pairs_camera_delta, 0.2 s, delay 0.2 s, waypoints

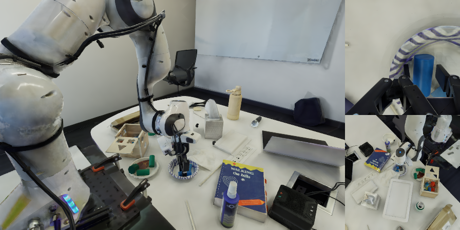R 49 272 802, 6 97 25, -24 -23 94, 42. Camera 626, -3 -90 -44

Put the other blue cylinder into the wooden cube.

position x=+3 y=+5 z=+6 rotation rx=+1.4 ry=+0.9 rz=+0.2 grip=-1
